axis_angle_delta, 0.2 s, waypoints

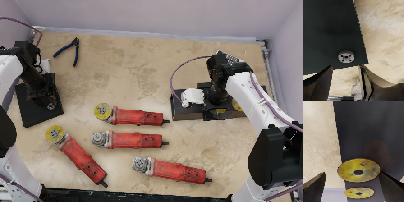R 357 -281 93, 1 -1 -100, 100 9 0, 86. L 368 371 62, 0 0 -100, 18 -98 0, 46. Camera 42 -24 822, 41 -1 -91, 3 -100 2

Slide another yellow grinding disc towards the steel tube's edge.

right position: -1.3 0.0 -0.2; rotation: -0.03 0.94 -0.35 2.4; gripper: 8.6
left rotation: 0.38 0.85 -0.36 0.3; gripper: 4.6
